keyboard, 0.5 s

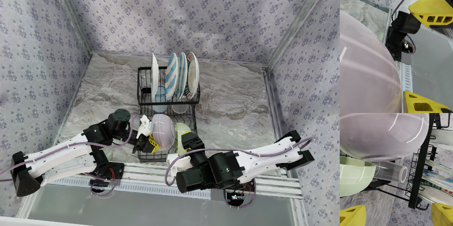R 68 675 261, -35 45 82, -21 -89 40, 55. L -38 738 268, 92 33 -21, -6 -41 -91, 7. Camera 947, 1 87 49, 100 -1 0

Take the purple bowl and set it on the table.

R> x1 L> a2 r51 w13 k11 q16 j4 x7
